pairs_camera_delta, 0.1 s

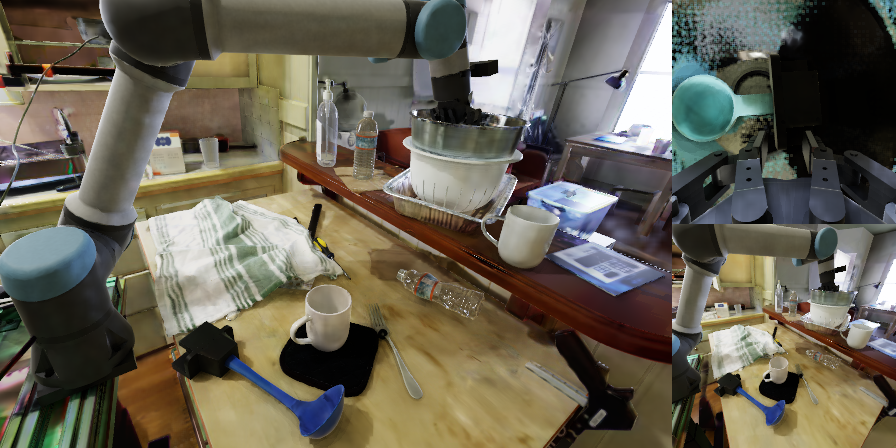R 268 -172 730, 26 85 46, 37 35 -86, 33. Camera 495, 5 -89 -46

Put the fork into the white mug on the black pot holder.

position x=+0 y=-2 z=-2 rotation rx=+0.0 ry=+0.0 rz=+0.1 grip=-1
